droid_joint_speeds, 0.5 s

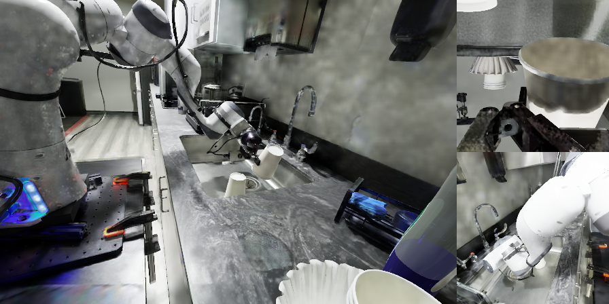R joints 58 72 -47 -90 -25 106 129, 596 -29 37, -5 -98 -19, 100 -5 -1, 76. Camera 205 -476 299, 42 82 -39, 90 -41 11

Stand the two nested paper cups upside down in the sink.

[-0.19, 0.08, 0.06, 0.13, 0.05, 0.22, -0.02, 0.14]
